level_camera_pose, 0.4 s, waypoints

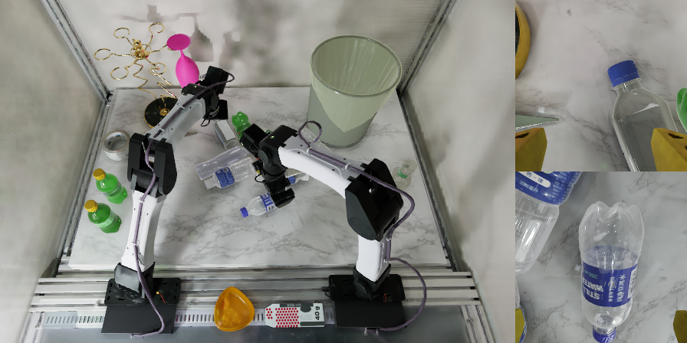R 37 839 432, -1 100 7, 47 7 -88, 90. L -165 846 719, -14 84 52, 99 9 11, 60. Camera 951, 0 87 50, 100 1 0
R509710358499600507547507412090 L459711430486584552599509511060

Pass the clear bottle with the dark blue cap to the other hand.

R509713357500600500544500410091 L462714436493582557599500512060
